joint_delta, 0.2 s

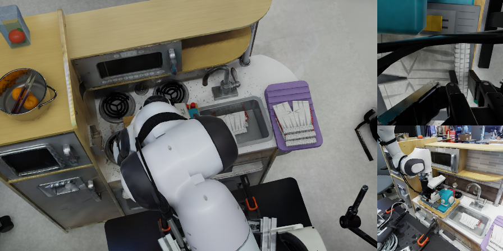R joints 23 42 -8 -124 20 164 -100, 521 111 94, 0 0 -100, -99 -13 1, 17. Camera -21 131 1462, 41 -8 -91, -19 -98 0

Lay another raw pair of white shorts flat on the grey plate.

R494509503513499500498483
